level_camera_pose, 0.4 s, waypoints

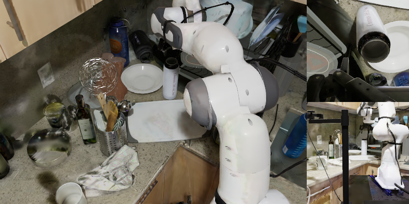R 96 770 1001, -6 98 21, -96 0 -26, 88. Camera 1206, 0 73 68, 100 0 0
R524693500494598521404500474088

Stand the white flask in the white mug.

R522718506494597522404500474088
